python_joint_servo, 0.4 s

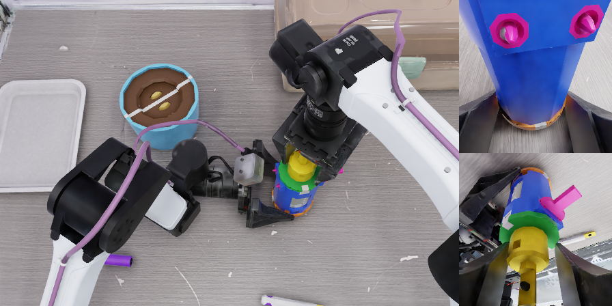R joints 34 117 115 -86 4 69, 307 -76 155, 5 -3 -100, -58 -82 0, 54. L joints -31 137 54 78 62 4, 307 -60 21, -7 -100 -3, -100 7 1, 76. Camera 0 8 856, 42 4 -90, 2 -100 -4
right.servo_j([0.587, 2.049, 2.000, -1.497, 0.065, 1.201])
right.gripper.move(0.054)
left.servo_j([-0.549, 2.388, 0.940, 1.366, 1.086, 0.069])
left.gripper.move(0.076)

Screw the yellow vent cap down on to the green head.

right.servo_j([0.585, 2.051, 2.005, -1.486, 0.059, 1.196])
right.gripper.move(0.030)
left.servo_j([-0.549, 2.388, 0.941, 1.365, 1.087, 0.070])
left.gripper.move(0.064)
